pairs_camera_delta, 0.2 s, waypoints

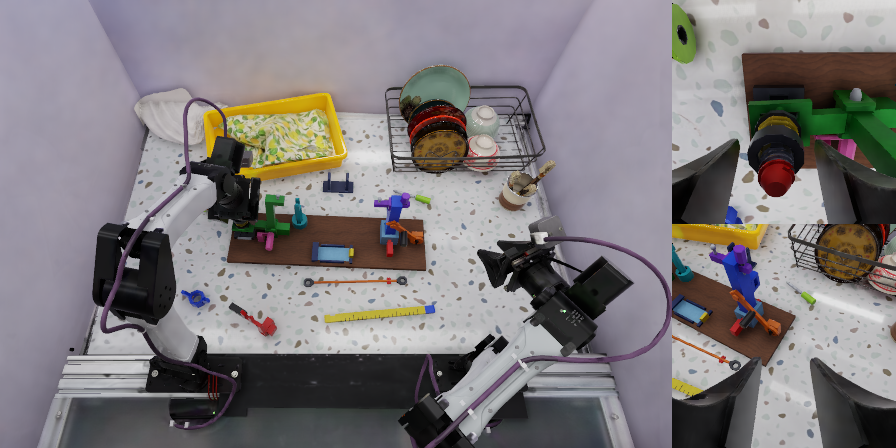R 297 45 799, -43 -67 61, 90 -37 22, 39. L -233 -14 1017, 0 13 99, 100 4 -1, 61. Camera 966, 1 -49 -87

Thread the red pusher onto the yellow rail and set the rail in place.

R: position x=-1 y=+0 z=+0 rotation rx=+0.1 ry=-0.1 rz=-0.2 grip=+1 | L: position x=+1 y=-14 z=-48 rotation rx=+1.9 ry=+1.1 rz=-0.6 grip=+1
